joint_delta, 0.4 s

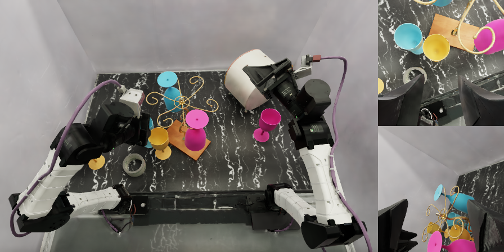R joints 6 54 68 -9 -22 59, 296 -177 455, 88 48 8, 32 -46 -83, 87. L joints -52 59 93 -77 -22 -22, 167 176 351, 72 -28 -63, -33 -94 4, 47. Camera -185 8 959, 51 2 -86, -1 -100 -3

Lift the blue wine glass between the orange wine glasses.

R500500500500500500501 L667481390544586550499
